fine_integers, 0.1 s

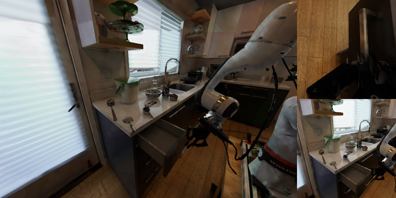R 336 124 -71, 36 56 -74, 90 -2 43, 14. Camera 234 582 377, 62 -69 -37, -74 -67 1
33554,12445,-7104,-18784,-21235,-10714,1387

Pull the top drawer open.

33430,12574,-7305,-18755,-21181,-10710,0
